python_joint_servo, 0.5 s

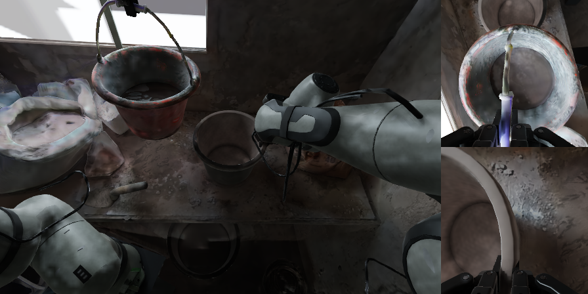R joints 25 5 1 -132 18 149 -6, 511 -32 187, 14 23 -96, 29 -94 -18, 14. L joints -18 -17 16 -89 5 78 89, 446 336 605, 8 0 -100, -100 0 -8, 13. Camera -8 1 847, 56 14 -82, 30 -95 5
right.servo_j([0.443, 0.093, 0.016, -2.295, 0.316, 2.598, -0.100])
right.gripper.move(0.014)
left.servo_j([-0.307, -0.291, 0.287, -1.546, 0.093, 1.355, 1.550])
left.gripper.move(0.013)

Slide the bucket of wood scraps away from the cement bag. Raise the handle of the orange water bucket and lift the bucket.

right.servo_j([0.511, 0.169, 0.062, -2.183, 0.259, 2.588, 0.055])
right.gripper.move(0.000)
left.servo_j([-0.307, -0.293, 0.281, -1.516, 0.101, 1.348, 1.539])
left.gripper.move(0.000)
